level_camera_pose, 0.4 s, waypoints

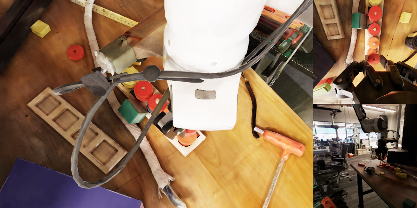R 55 460 200, 1 100 0, 74 -1 67, 36. Camera 537, 1 89 45, 100 -1 0
R514615300501600500574499567036

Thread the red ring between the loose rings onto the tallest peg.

R514615301501600500574500567000
